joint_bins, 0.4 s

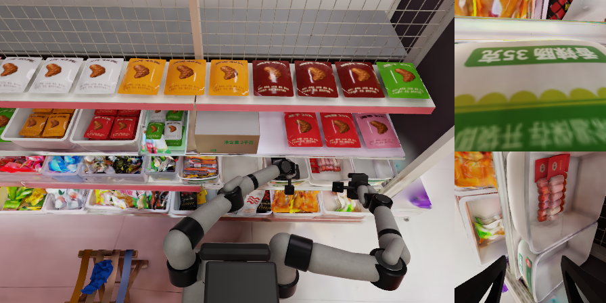R joints -67 100 -77 -94 -1 -16 -23, 383 -508 414, 62 0 -79, 79 0 62, 59. L joints -57 -38 -62 -28 -69 -23 -69, 490 -246 287, 37 9 -93, -8 99 6, 78. Camera -156 21 1486, 54 1 -84, 3 -100 1

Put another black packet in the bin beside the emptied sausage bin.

128 128 128 128 128 128 128 171 112 174 106 42 160 156 104 222
